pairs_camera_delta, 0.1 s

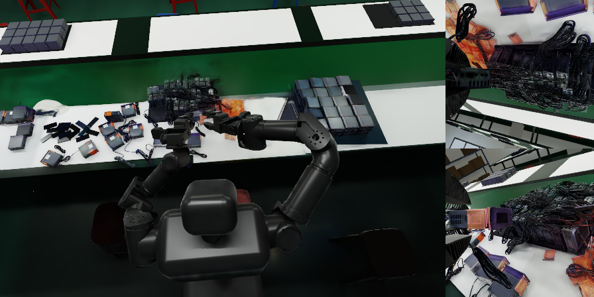R -82 -141 1205, -65 -23 72, 13 90 41, 38. L -152 -147 1238, 23 -47 85, -13 -88 -45, 28. Camera 1232, -2 -48 -88

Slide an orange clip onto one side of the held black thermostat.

R: position x=+7 y=+4 z=+4 rotation rx=-2.5 ry=+1.2 rz=+5.1 grip=+1 | L: position x=-1 y=+7 z=+0 rotation rx=+4.3 ry=-1.4 rz=+4.0 grip=-28
